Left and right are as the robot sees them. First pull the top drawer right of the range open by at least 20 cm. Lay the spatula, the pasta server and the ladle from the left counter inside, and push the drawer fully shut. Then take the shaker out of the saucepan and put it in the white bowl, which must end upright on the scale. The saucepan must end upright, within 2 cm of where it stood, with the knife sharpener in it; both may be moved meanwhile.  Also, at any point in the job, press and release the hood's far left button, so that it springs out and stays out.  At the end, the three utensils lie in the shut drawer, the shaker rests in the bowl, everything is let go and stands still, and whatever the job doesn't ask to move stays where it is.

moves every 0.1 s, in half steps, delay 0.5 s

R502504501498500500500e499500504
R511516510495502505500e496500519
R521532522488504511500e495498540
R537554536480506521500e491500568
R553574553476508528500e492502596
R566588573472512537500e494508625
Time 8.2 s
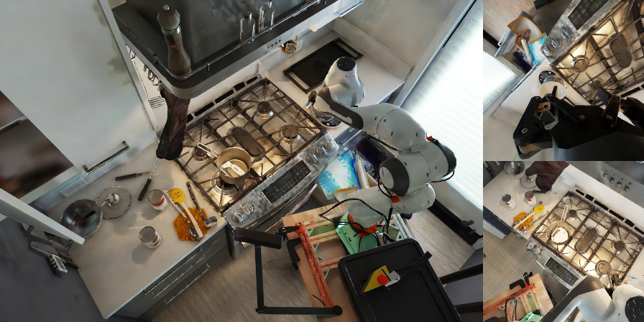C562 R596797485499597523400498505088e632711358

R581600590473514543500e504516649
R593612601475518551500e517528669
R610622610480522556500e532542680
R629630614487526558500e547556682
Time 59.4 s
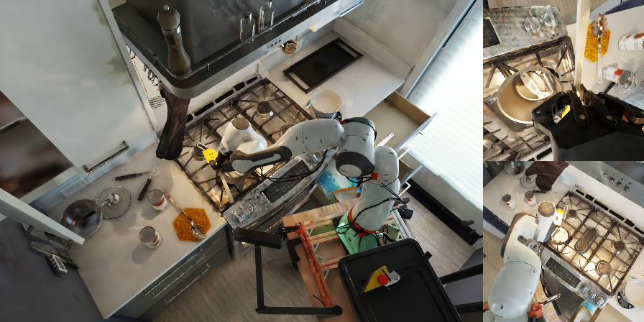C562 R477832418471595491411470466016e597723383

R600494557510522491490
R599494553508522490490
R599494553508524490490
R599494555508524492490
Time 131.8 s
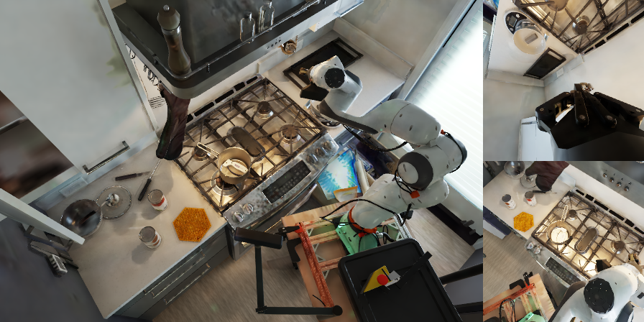C562 R571759504490563577401484501000e648712361

R430320333551456507500e596542506
R436308316556452510500e603548519
R461360359539464509500e578538517
R482374371535470510500e571540524
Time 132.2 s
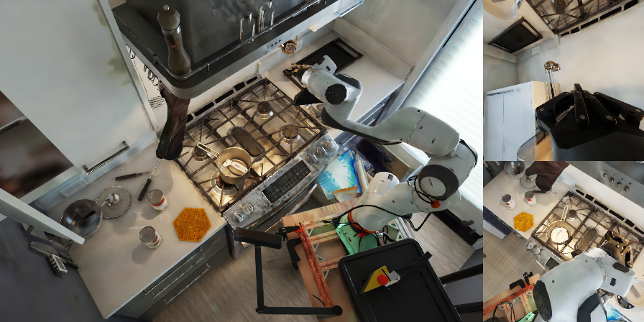C562 R549730483468542585405488470000e661715357

R494390386533474509500e562536527
R493402391531476509500e552534529
R497428415522482507500e540526523
R498460447513488503500e524516515
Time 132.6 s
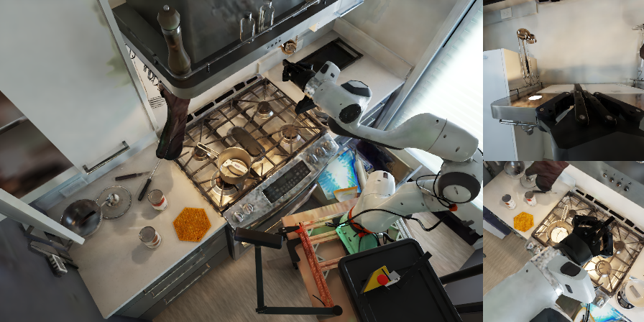C562 R539703460448518584414494449000e673720358

R495484470508494500500
R492498483504496499500
R491502486
R491504486
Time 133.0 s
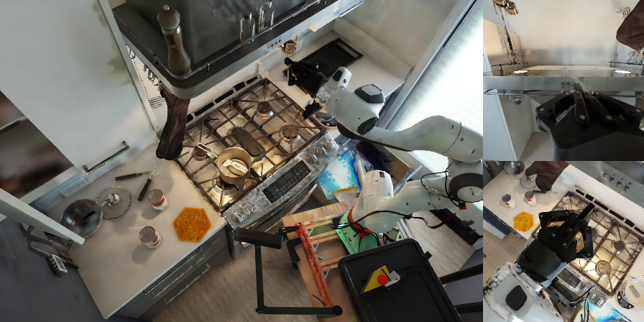C562 R539688445439503579421498439000e681725361

R491504486
R491504488
R493504489
R495502495
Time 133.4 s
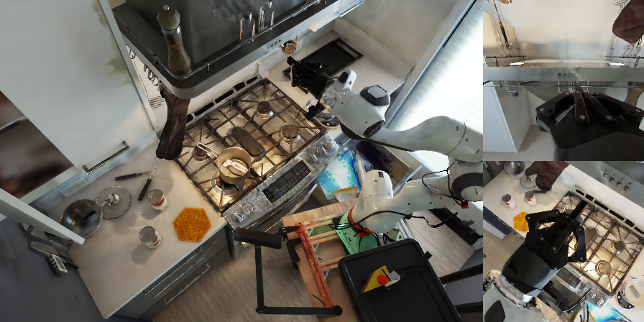C562 R540685443438500578422498438000e684726363

hold
hold
hold
R481502523
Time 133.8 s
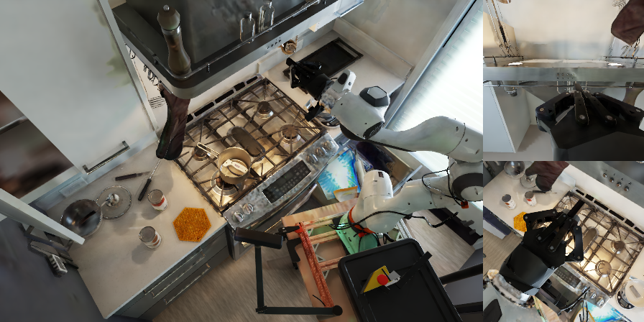C562 R539686442437500578422499437000e684726363

R462506542
R450508557
R448504557
R447494553
R451486546
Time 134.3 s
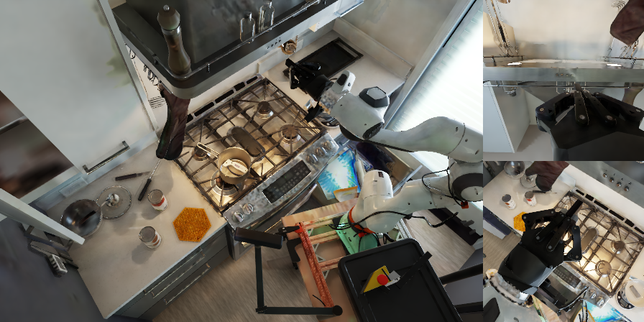C562 R538686442437500578422500437000e683726363

R456482541
R461482536
R466482532
R471484527
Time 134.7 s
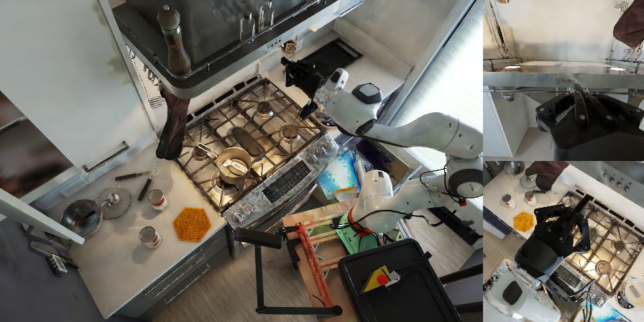C562 R534690448437501578422500437000e679723365

R475484526
R475484524
R475486524
R476486522
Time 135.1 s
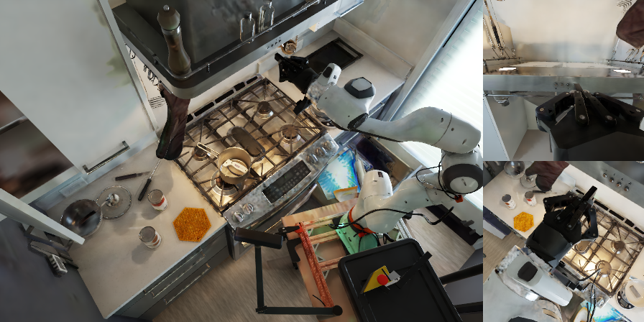C562 R530689453437501578422500437000e674721367

R482486519
R485486514
R488486511
R488486511
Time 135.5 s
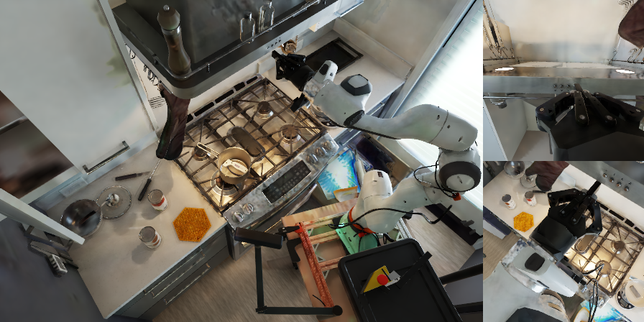C562 R528689455437501578422500437000e672719368

R490486509
R490488509
R491492506
R495496503
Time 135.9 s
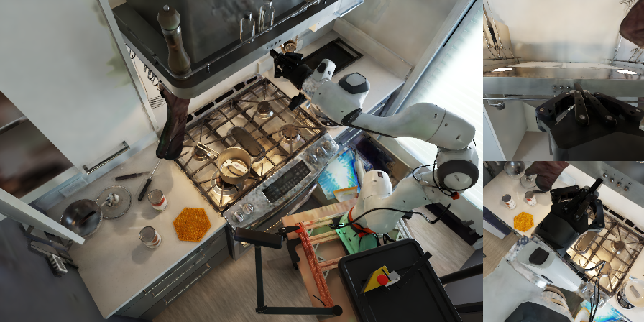C562 R527689456437501578422500437000e670718368

hold
hold
hold
hold
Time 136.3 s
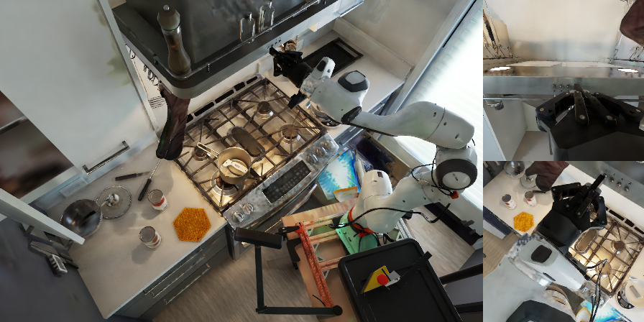C562 R526688457437500577423500437000e669718369

hold
hold
hold
hold
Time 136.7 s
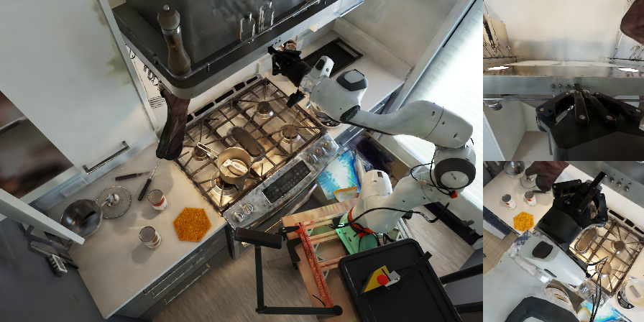C562 R525687458437500577423500437000e668718369

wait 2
R499502504
R494502510
R491500514
R485500516
R480498519
R474498520
R475498518
R475496518
R475498518
R475498518
